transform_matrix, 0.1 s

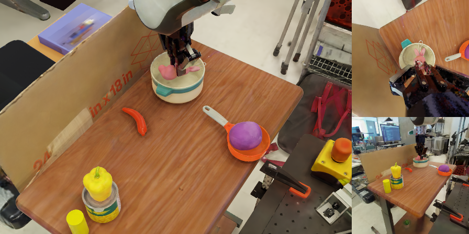R 636 -167 75, -1 -3 -100, -94 35 0, 22. Camera 218 385 743, 39 -50 -77, -79 -61 0
matrix: -0.347 -0.938 -0.012 0.636 -0.937 0.347 -0.034 -0.167 0.036 -0.001 -0.999 0.075; gripper: 0.022

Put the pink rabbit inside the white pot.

matrix: -0.340 -0.940 -0.005 0.645 -0.940 0.340 -0.005 -0.166 0.006 0.003 -1.000 0.042; gripper: 0.000
